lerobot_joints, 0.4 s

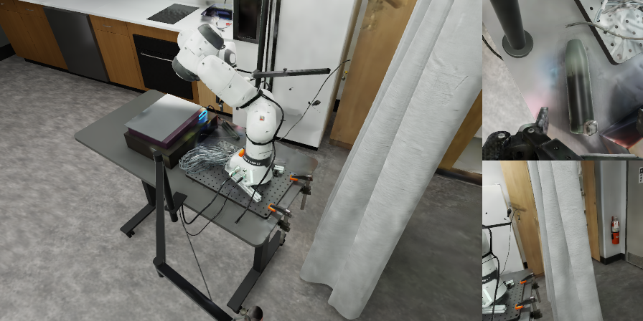R joints 29 -47 107 -126 46 101 -46, 251 333 118, -35 -26 -90, -85 50 18, 87. Camera -857 -468 1075, 60 39 -70, 55 -84 0
{"j1.pos": 29.4, "j2.pos": -47.0, "j3.pos": 107.0, "j4.pos": -125.9, "j5.pos": 46.4, "j6.pos": 101.2, "j7.pos": -46.2, "grip.pos": 99}

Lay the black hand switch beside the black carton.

{"j1.pos": 29.0, "j2.pos": -47.6, "j3.pos": 107.2, "j4.pos": -125.5, "j5.pos": 46.4, "j6.pos": 101.2, "j7.pos": -46.7, "grip.pos": 100}
